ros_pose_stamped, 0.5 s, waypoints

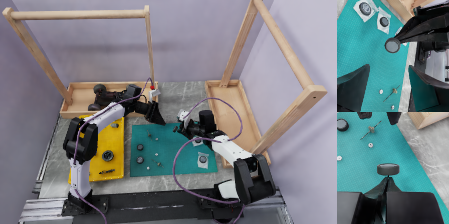R 314 -135 115, 45 76 -46, 88 -47 10, 1. L 354 -48 154, -10 -93 -36, -66 -21 72, 65. Camera -156 -49 972, 57 -3 -82, -5 -100 1
right_pose: {position: {x: 0.3140, y: -0.1347, z: 0.1149}, orientation: {x: -0.720, y: -0.462, z: -0.464, w: 0.231}}
right_gripper: {position: 0.0010}
left_pose: {position: {x: 0.3538, y: -0.0480, z: 0.1535}, orientation: {x: 0.761, y: -0.321, z: 0.162, w: 0.540}}
left_gripper: {position: 0.0650}

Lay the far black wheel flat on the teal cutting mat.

right_pose: {position: {x: 0.3208, y: -0.1303, z: 0.1250}, orientation: {x: -0.711, y: -0.461, z: -0.478, w: 0.231}}
right_gripper: {position: 0.0000}
left_pose: {position: {x: 0.3526, y: -0.0669, z: 0.1569}, orientation: {x: 0.737, y: -0.323, z: 0.170, w: 0.569}}
left_gripper: {position: 0.0658}
